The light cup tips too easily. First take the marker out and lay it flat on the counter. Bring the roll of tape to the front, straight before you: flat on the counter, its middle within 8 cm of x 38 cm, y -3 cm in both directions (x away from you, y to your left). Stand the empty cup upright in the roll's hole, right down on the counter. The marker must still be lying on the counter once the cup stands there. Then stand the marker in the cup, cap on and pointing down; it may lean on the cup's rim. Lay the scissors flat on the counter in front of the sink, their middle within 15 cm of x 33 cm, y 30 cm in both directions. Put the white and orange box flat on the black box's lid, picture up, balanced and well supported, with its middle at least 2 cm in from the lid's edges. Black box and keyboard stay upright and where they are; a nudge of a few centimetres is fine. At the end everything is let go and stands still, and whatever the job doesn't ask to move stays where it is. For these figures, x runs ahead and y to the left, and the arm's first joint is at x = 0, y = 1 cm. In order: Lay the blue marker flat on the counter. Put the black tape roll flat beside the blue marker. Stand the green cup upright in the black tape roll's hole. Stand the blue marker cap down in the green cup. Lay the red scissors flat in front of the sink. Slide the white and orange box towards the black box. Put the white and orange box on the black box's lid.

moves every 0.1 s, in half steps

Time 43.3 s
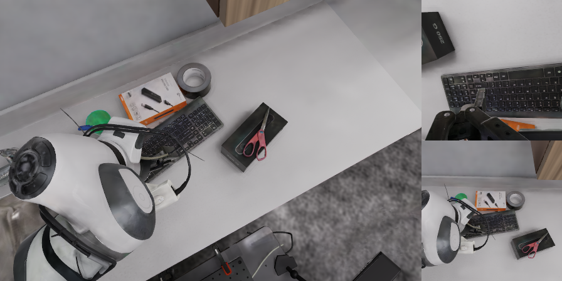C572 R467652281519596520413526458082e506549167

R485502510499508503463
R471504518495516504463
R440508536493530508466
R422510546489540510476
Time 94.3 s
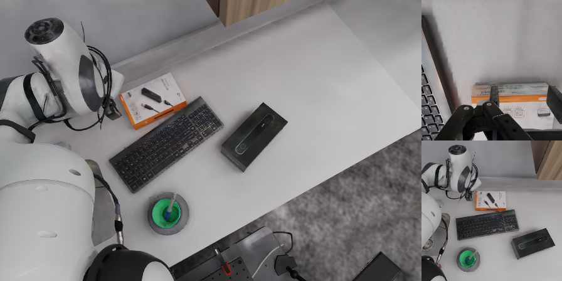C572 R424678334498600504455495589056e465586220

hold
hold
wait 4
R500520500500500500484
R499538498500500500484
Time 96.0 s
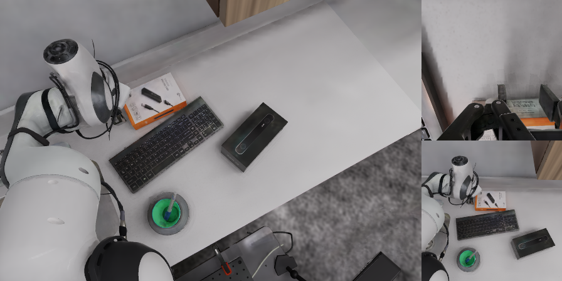C572 R424690334498600504455495589040e464589222

hold
hold
hold
R516500506499496498500
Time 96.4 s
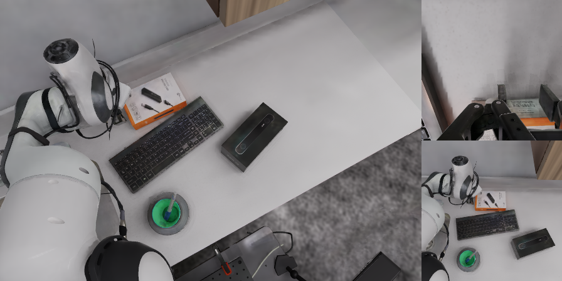C572 R424690334498600504454495589040e464589222

R529500510
R555500509497486499500
R569500504496476497500
R569498522500486500500
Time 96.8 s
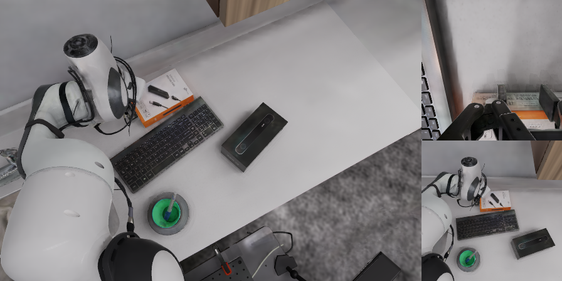C572 R436690336499600503445497584040e467589224

R557498548504500500500
R542500569510512502500
R538504573512520503500
R538502573515522504500
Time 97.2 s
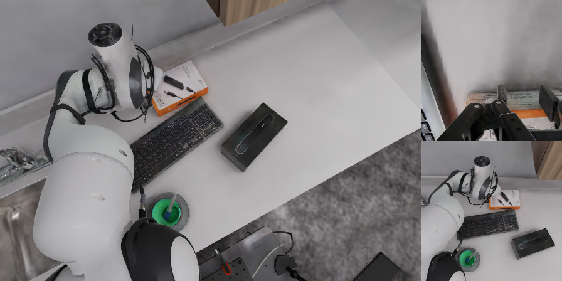C572 R446690350498599510454490588040e471593229

R542500569515522504500
R547500566515520504500
R553500563513518505500
R551500564513522509500
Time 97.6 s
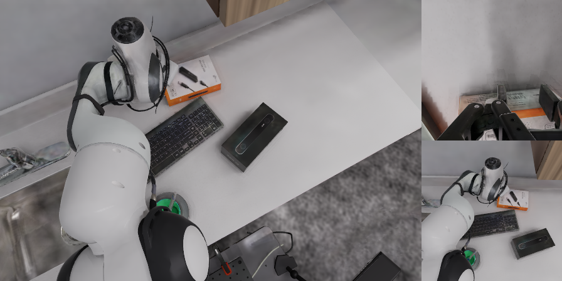C572 R456690363497598520468480593040e474598233

R550500567513528514500
R554502561512530516500
R557502554509530518500
R569500538505526515500
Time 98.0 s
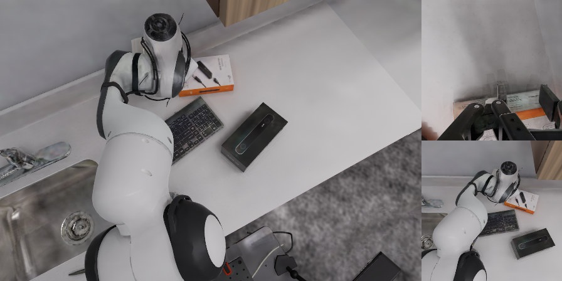C572 R468691375491595529491471595040e480603238

R575498526503524510500
R577498512499524507500
R575500508498524505500
R580500504498524505500
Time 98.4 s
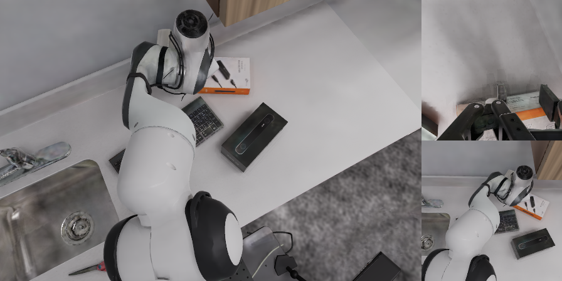C572 R485690378492595530510471595040e486604241

R583500502500524504500e531492505
R580500501499524503500
R580500501499524503500
R561500502499518503500
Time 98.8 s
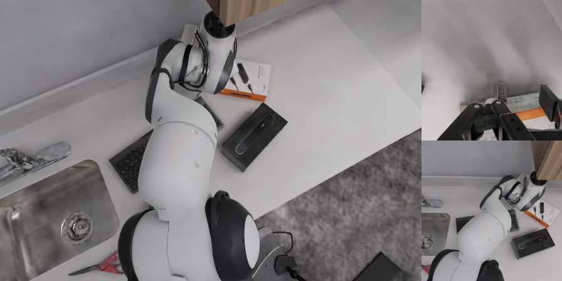C572 R502690378494595531527472592040e491603242

R547500502499512503500
R519500502500506500500
R505500502
hold
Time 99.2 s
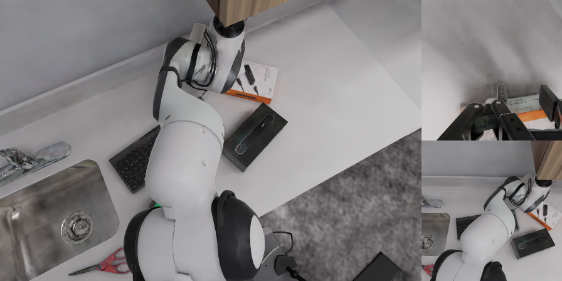C572 R505690378495595531530472591040e493603242

hold
R504500500
hold
hold
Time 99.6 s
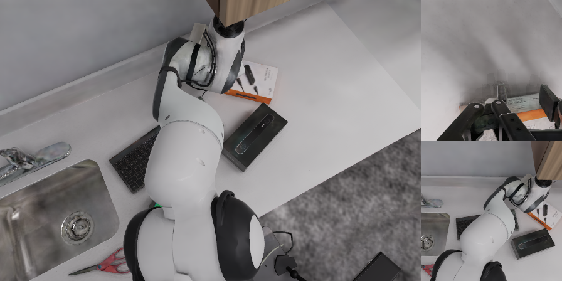C572 R506690378495595531530472591040e493603242

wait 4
R523500493497500499500
R547500486495500498500
R570500479493506499500
R575498477494512501500
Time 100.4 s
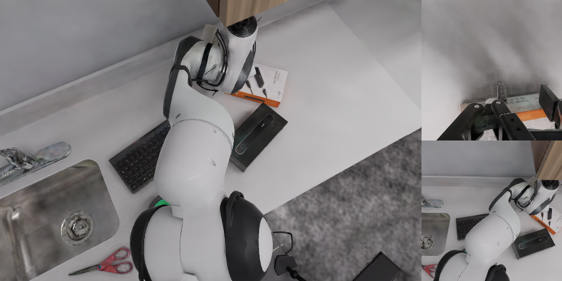C572 R516691376497596528533475591040e496602242

R572498474494514501500
R570500475492514502500
R572498474492516502500
R575498475494516501500
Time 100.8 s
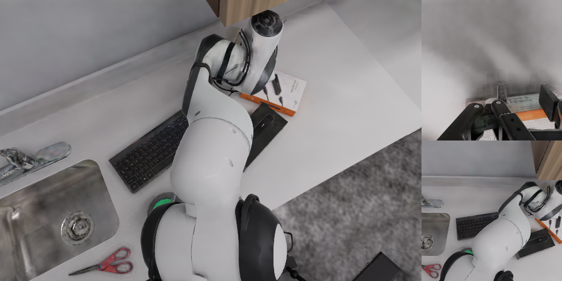C572 R532691370499597523544479588040e500600242

R572500474496514500500
R569500473494514501500
R570498471495516503500
R572498470495516503500
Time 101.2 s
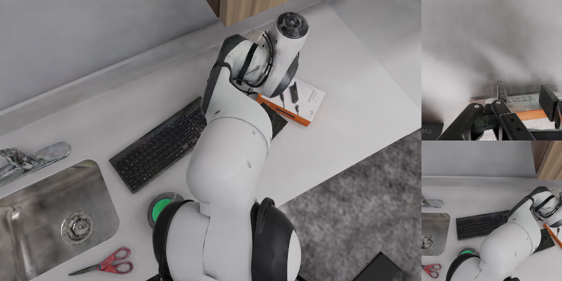C572 R547691365502598520554483583040e505599242

R568498467495514503500
R566500466494514501500
R564498462494514501500
R565498460492512502500
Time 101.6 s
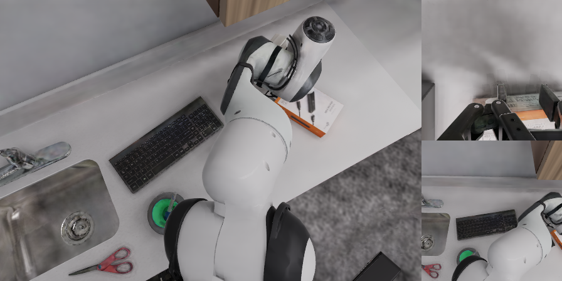C572 R561691357503599515562486577040e509598241

R563498456493512503500
R565498455493512503500
R561498453492512502500
R556498451492512502500
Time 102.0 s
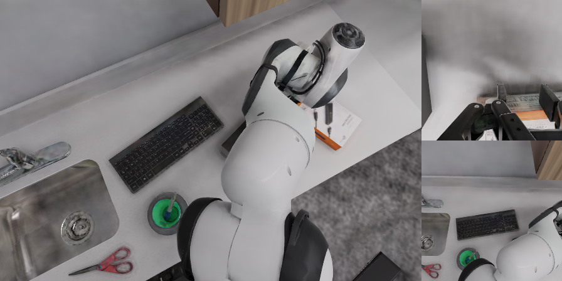C572 R575691348502600510569492572040e514596240

R553498450492510502500
R553498445492508502500e525482488
R543498455495506503500e522484490
R528498466496504502500
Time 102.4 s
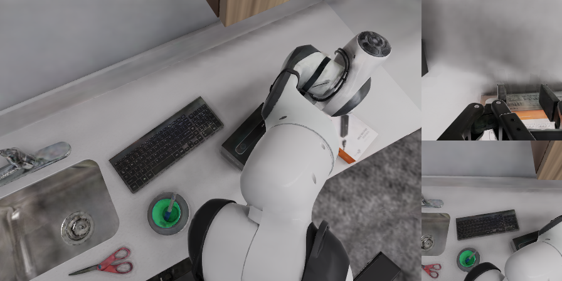C572 R585690338502600505573496568040e517594239

R509500487
hold
hold
hold
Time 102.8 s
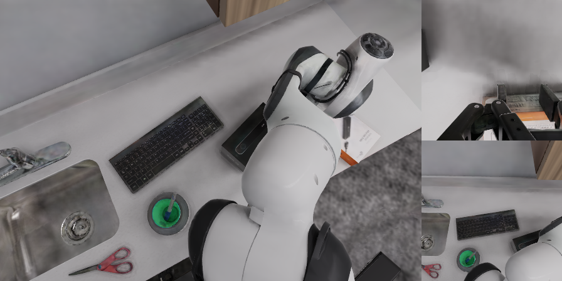C572 R585691337502600504574496568040e518593238

hold
hold
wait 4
R519500480498494501500
R539500461496486502500
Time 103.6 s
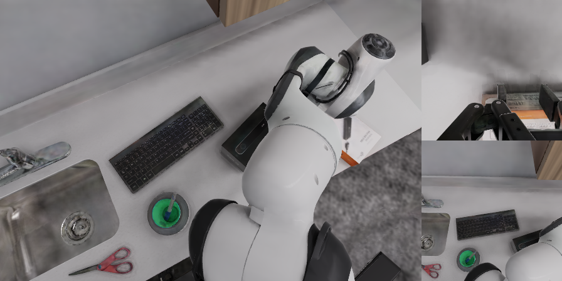C572 R587691335501600503571497570040e518593238

R558500441496486502500
R560498435496488502500
R542500449497490499500
R531500463499494498500
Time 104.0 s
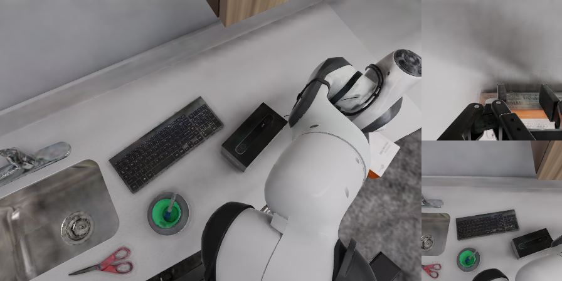C572 R598691324500600501565499576040e522590236

R512500483
R505500493
hold
hold
hold
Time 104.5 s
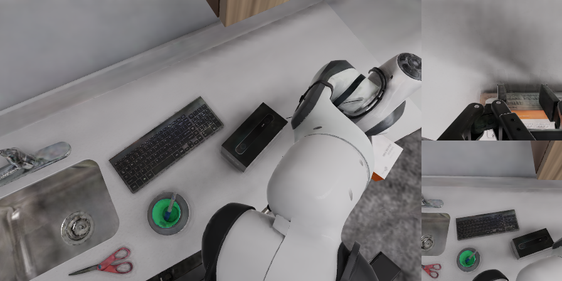C572 R600691322501600501565499576040e522589235

R493476503500498500540
R488454508500500500540
R486424489491486495539
R491414467483474488530
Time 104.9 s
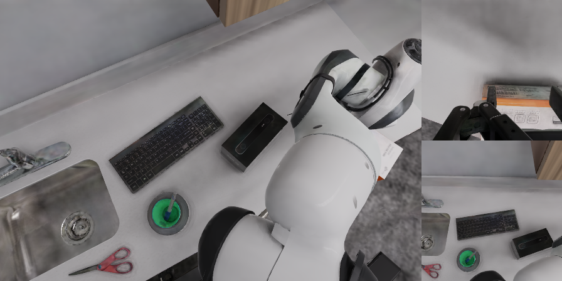C572 R598680322504600498559500581066e520585233

R487428451475462481521
R483444442472452478511
R487456437471450476500
R490454438473450475500
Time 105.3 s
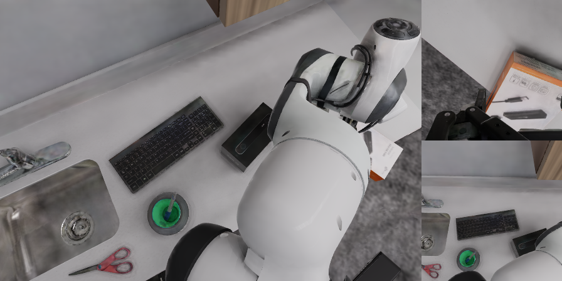C572 R596668311523596482528511595082e512576227

R499454438473452475500
R498460441473452475500
R509470445472452474500
R513474445472452474500
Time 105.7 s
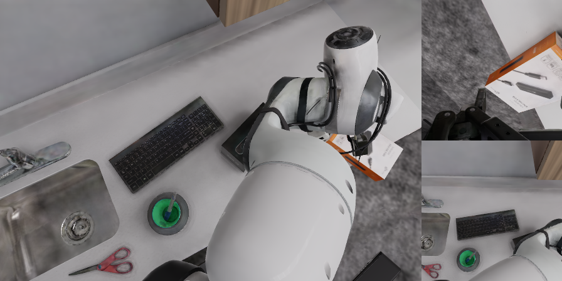C572 R597659300548584476497529596082e504567218

R519480447472454474500
R520484450474454473500
R524488453474454473500e504464445
R527494454474454473500e513466445
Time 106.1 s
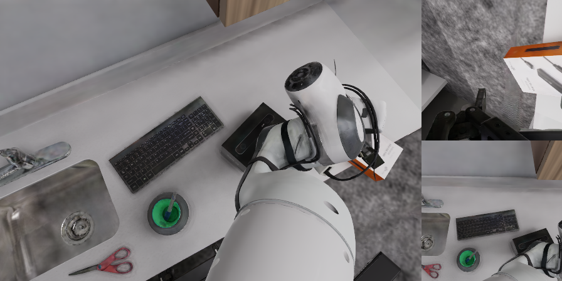C572 R601656290571568480474552581082e502561209

R532500460474454473500
R532508465474454473500
R529520473472454474500
R530526479469454473500
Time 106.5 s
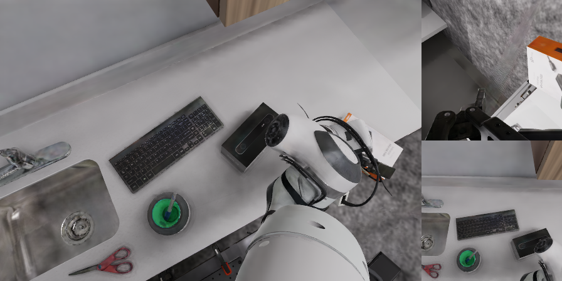C572 R608658284587549494462574556082e502559204

R533536486469456473500
R534546492469456473500
R533558500465456475500
R536562505465456473500
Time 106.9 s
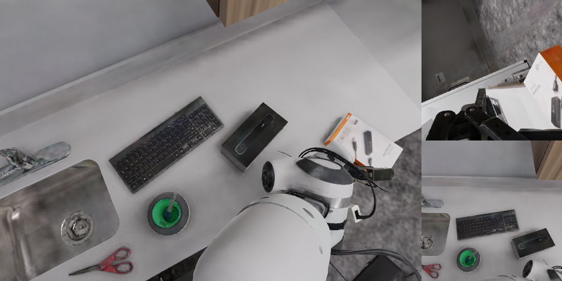C572 R615667282594532513466592522082e496567215

R536568509465456475500
R531570514465456475500
R527560509471464481500
R524546508479470484500
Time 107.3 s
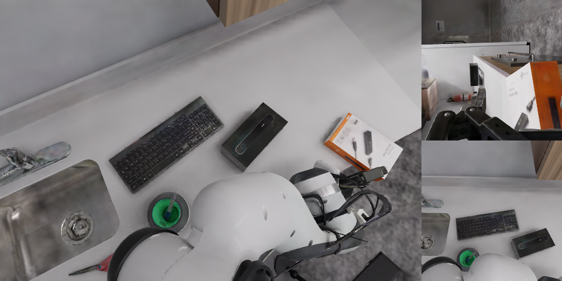C572 R621680284592521533481598490082e493580229

R514528506486480489500
R510520502493488495500
R502510504
R499504503
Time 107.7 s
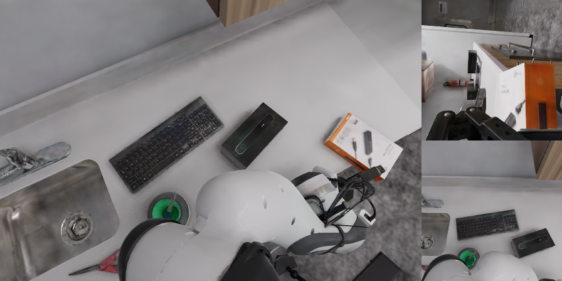C572 R623684285590519539486598484082e494584232

hold
hold
hold
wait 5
R503514510500502500500
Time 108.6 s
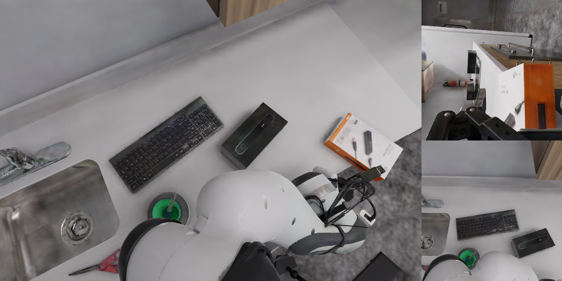C572 R623684285590519539486598484082e495585233

R507526519500504500500
R518528524
R526518521
R531506514
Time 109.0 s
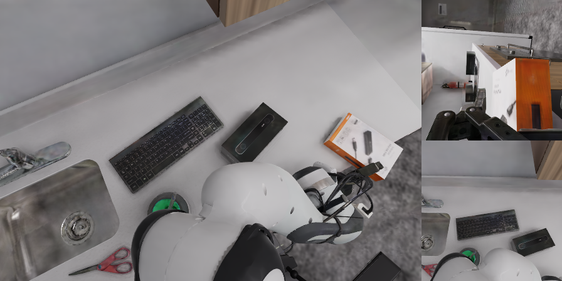C572 R626688288591519538486598485082e497590236

R530504512
R526506512
R524504513
R513502509
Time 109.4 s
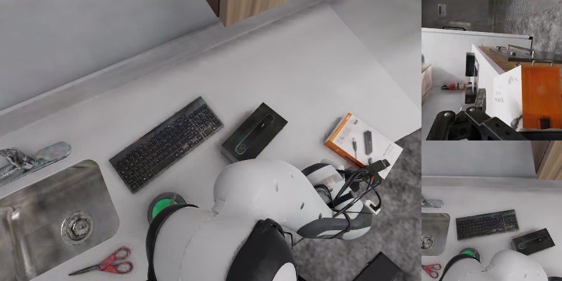C572 R631689290591519537486598485082e501592238

R504500505
hold
hold
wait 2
R497492499499500498460
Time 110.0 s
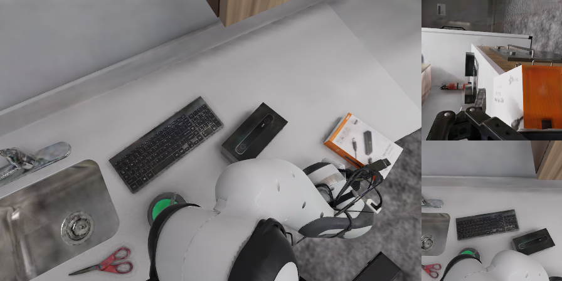C572 R632689291591519538486598484080e501592238

R495486498499500498460
R492480497500502500460
R491476495500502500460
R496480495500500500460
